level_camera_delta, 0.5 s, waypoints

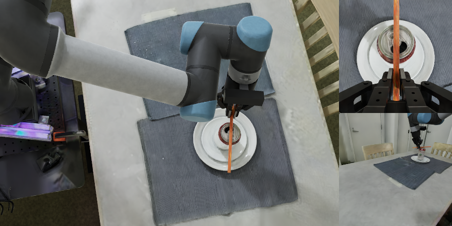R 176 978 220, -3 91 -41, -100 0 8, 8. Camera 1132, 0 98 22, 100 0 0

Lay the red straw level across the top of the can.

R500499501500500500540
